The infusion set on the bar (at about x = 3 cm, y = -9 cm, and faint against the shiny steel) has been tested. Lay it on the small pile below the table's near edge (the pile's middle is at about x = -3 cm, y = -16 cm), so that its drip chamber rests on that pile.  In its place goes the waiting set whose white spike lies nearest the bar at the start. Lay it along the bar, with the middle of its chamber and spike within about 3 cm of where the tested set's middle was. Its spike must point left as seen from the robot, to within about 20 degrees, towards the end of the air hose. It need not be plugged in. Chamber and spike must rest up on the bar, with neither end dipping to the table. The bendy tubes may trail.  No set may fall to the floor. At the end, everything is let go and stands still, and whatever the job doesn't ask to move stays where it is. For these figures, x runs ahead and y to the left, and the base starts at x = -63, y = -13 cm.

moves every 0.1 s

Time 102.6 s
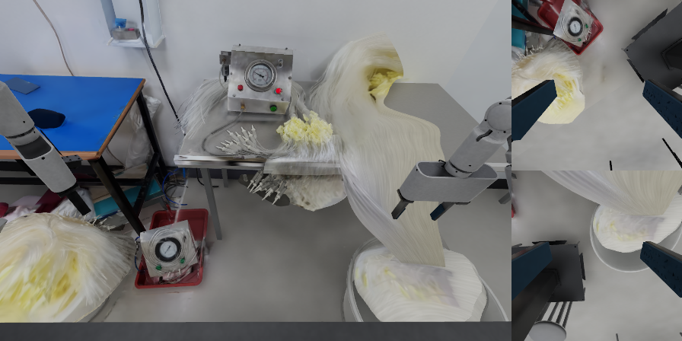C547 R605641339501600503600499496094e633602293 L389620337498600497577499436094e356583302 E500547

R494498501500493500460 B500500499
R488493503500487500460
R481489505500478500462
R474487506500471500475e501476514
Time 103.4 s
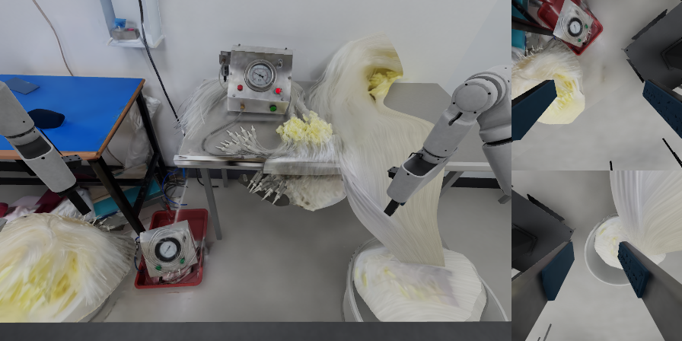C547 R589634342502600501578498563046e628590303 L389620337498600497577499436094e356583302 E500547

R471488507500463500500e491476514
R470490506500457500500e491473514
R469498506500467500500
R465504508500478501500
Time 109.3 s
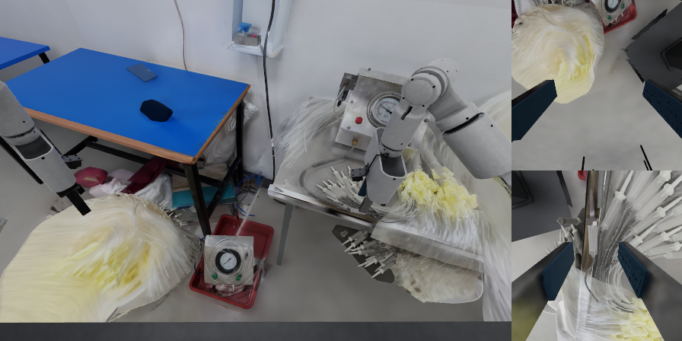C547 R571638347501600500523500597046e619586311 L390623337498600497577499437094e358586302 E500547

B504503505
hold
hold
hold
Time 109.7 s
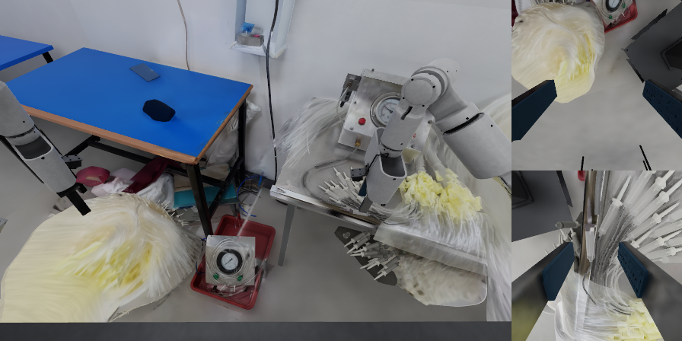C547 R572636345501600500524500597046e620585309 L391622337498600497577499436094e358585302 E500547

hold
R501507497500500500477
R501514494500500500477
R501518493500500500487
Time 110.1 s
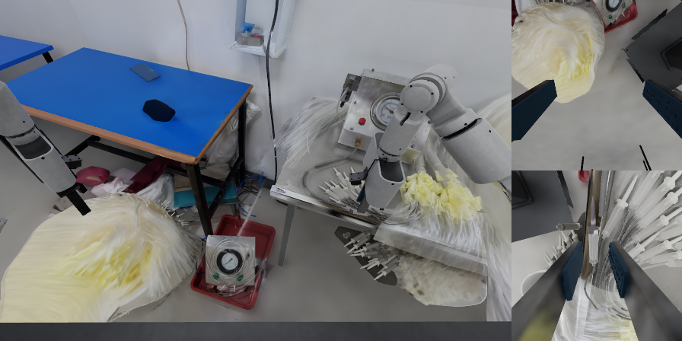C547 R572640344500600500524500597026e620587308 L391622337498600497577499436094e358585302 E500547

R501519494
R501516497
R501513499
R500507500
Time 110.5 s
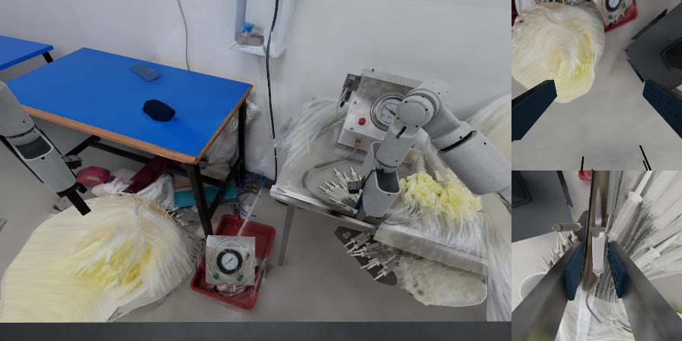C547 R572646343500600500524500597024e622590306 L391622337498600497577499436094e358585302 E500547

R500502500
R500501500500499499484
R501501500500499499484
R501500501500500500494
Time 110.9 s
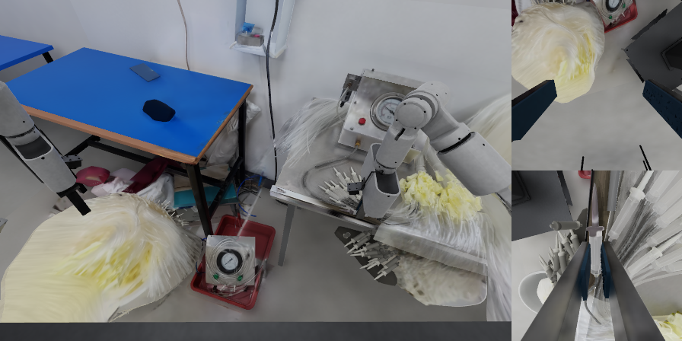C547 R573646343501600500524500597009e622591306 L391622337498600497577499436094e358585302 E500547

hold
hold
hold
R500494499
R499488497
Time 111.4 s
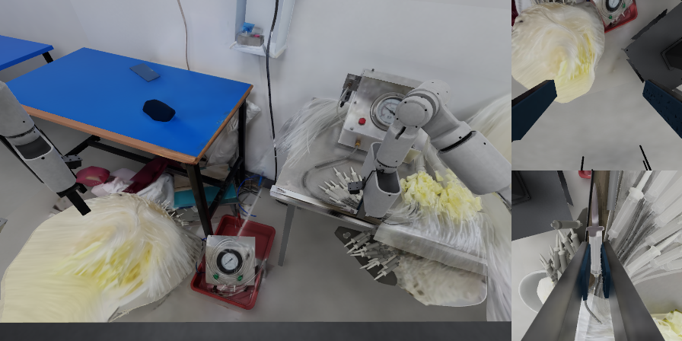C547 R573645342501600500523500597009e622590306 L391622337498600497577499436094e358585302 E500547

R499485497
R499485498
R500492499
R500498499
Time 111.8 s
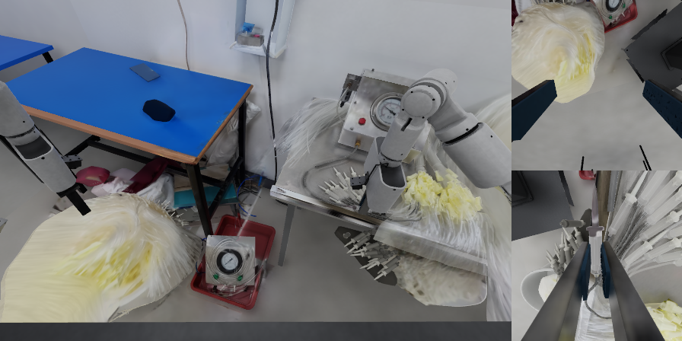C547 R572640342501600500523499597009e621588307 L391622337498600497577499436094e358585302 E500547

hold
hold
hold
R502500495
R505500490500501500500
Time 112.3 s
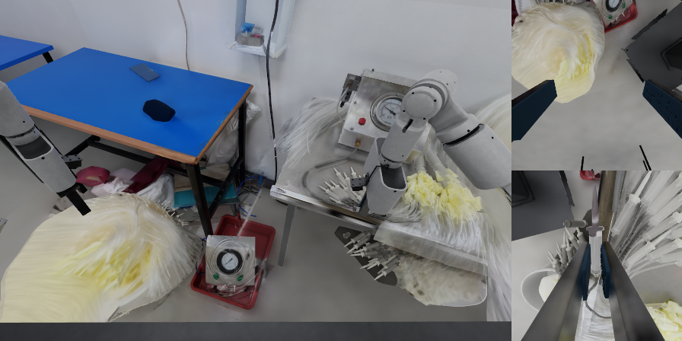C547 R572640341501600501523499597009e621588307 L391622337498600497577499436094e358585302 E500547

R511501478500502500500
R516501468500503500500
R516513469500502500500
R514524473500502500500e528509482
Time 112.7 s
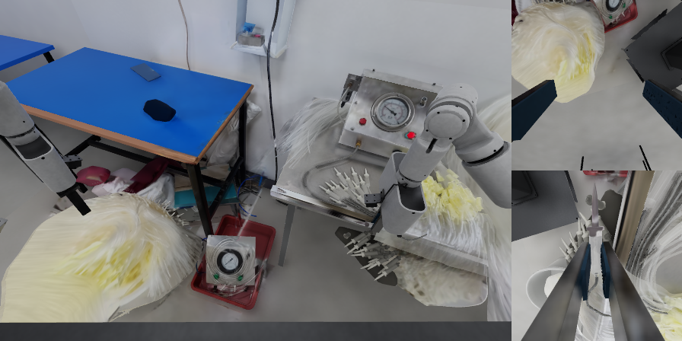C547 R578643328501600501527499596009e630593301 L391622337498600497577499436094e358585303 E500547

R509534484e521509484
R504538495
R501532498
R500523499
